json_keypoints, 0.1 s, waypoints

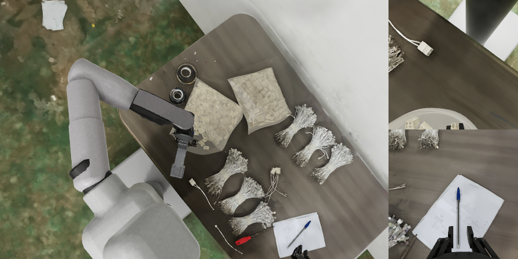R 372 -488 104, 64 10 -76, 14 -99 -1, 21. L 271 116 50, -4 -22 -98, -64 76 -14, 12. Camera 170 170 1222, 14 -2 -99, 78 -61 12
{"right": {"points": [294.9, -500.2, 195.0, 369.0, -467.8, 104.1, 375.0, -508.6, 103.7]}, "left": {"points": [275.1, 142.6, 166.6, 260.3, 128.5, 47.2, 280.9, 104.2, 51.9]}}

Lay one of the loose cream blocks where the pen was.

{"right": {"points": [293.9, -500.1, 194.1, 368.8, -467.4, 103.7, 374.9, -508.8, 103.5]}, "left": {"points": [231.1, 137.6, 142.5, 216.4, 120.9, 24.1, 226.4, 103.9, 27.0]}}
